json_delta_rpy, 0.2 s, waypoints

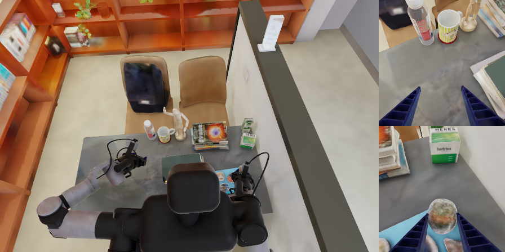R 297 -344 80, 74 -27 -61, -34 -94 0, 46. L 401 249 196, 61 -28 -74, -42 -91 0, 68. Camera -90 -12 1336, 50 -3 -86, -8 -100 -2

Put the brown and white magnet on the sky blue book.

{"right": {"position": {"x": -1.3, "y": -0.7, "z": -1.7}, "rotation": {"roll": 0.0, "pitch": 0.1, "yaw": -0.1}, "grip": 0.32}, "left": {"position": {"x": 0.1, "y": 0.1, "z": 0.1}}}
